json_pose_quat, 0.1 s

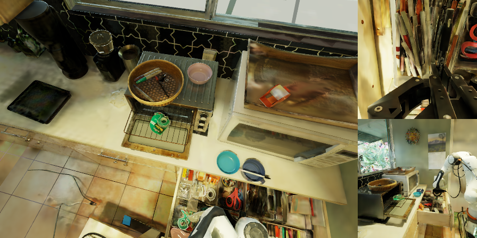R 374 -419 -42, 2 -17 -99, 99 16 -1, 11. Camera 362 -122 882, 43 16 -89, 34 -94 0
{"arm": {"position": [0.374, -0.419, -0.042], "rotation": [0.063, 0.645, 0.760, -0.058], "gripper": 0.011}}

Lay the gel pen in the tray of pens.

{"arm": {"position": [0.399, -0.438, -0.120], "rotation": [0.067, 0.658, 0.748, -0.061], "gripper": 0.000}}
